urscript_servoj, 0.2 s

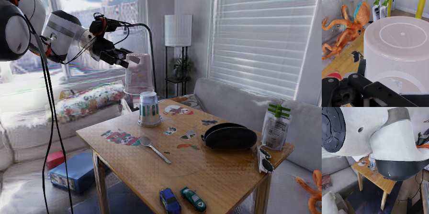R joints 21 23 24 -83 -72 75 -67, 618 187 244, 37 -85 -37, -92 -40 1, 85. Camera 133 -449 392, 65 66 -38, 71 -71 -3
servoj([0.3708, 0.3989, 0.4225, -1.4544, -1.2547, 1.3076, -1.1692])
rq_move(12)

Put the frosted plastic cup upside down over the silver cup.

servoj([0.4011, 0.4702, 0.4035, -1.3585, -1.3030, 1.2631, -1.1836])
rq_move(83)
